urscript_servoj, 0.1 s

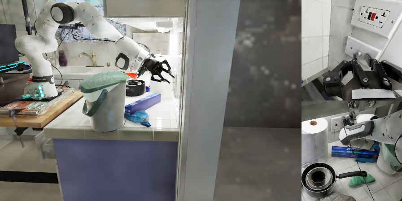R joints -22 44 12 -99 14 198 53, 821 -200 185, 80 -17 -57, 60 22 77, 29. Camera 754 -1189 396, -4 95 -32, 100 4 0
servoj([-0.3770, 0.7618, 0.2136, -1.7244, 0.2400, 3.4598, 0.9194])
rq_move(166)

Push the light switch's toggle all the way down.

servoj([-0.3781, 0.7643, 0.2113, -1.7257, 0.2557, 3.4325, 0.9227])
rq_move(163)
